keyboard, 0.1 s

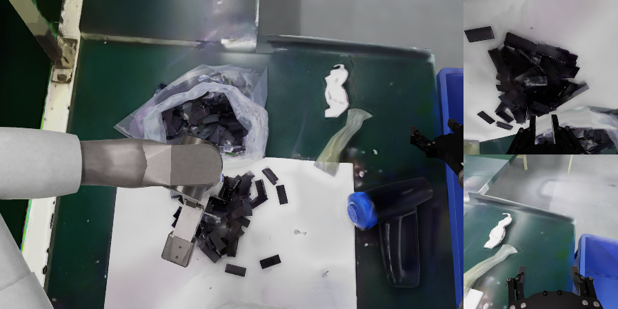R 393 943 345, -18 59 79, 98 2 21, 70. L -37 981 228, 4 99 11, -94 0 35, 24. Camera 1051, 0 96 30, 100 0 0

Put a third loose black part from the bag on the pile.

L> d1 f1 w23 e1 x1
